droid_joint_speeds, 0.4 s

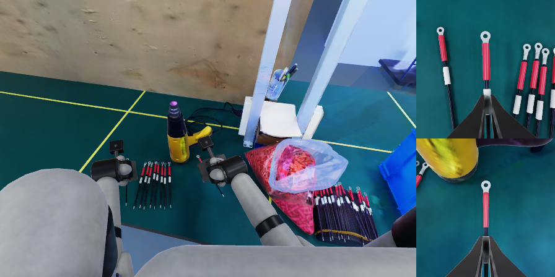R joints 9 -5 -28 -96 -13 52 -4, 533 62 64, 57 32 -76, 48 -88 -1, 6. L joints 13 11 18 -108 8 60 -3, 507 355 56, 56 15 -82, 25 -97 0, 6. Torso joints 720. Base. Camera 66 60 690, 70 -1 -71, 1 -100 2

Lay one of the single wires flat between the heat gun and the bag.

[0.14, 0.22, 0.12, -0.58, 0.10, 0.24, 0.03, 1.00, 0.24, 0.13, -0.29, -0.38, 0.00, 0.06, -0.05, 1.00, 0.000, 0.000, 0.000, 0.000]
